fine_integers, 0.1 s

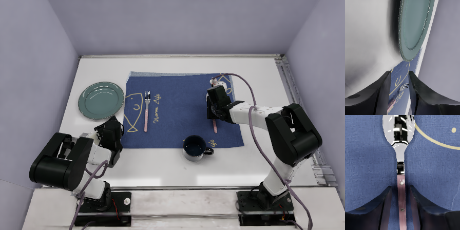R 383 -147 23, 63 2 -77, 4 -100 0, 30. L 331 305 44, 78 43 -46, 43 17 89, 27. Camera -110 45 858, 50 0 -87, -1 -100 0
38292,-14667,2344,-29481,-598,-10555,3036,33108,30524,4402,12453,19611,12374,2731

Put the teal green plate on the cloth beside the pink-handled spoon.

38288,-14671,2314,-29486,-571,-10547,3118,33003,31123,4372,11602,20016,12314,2668
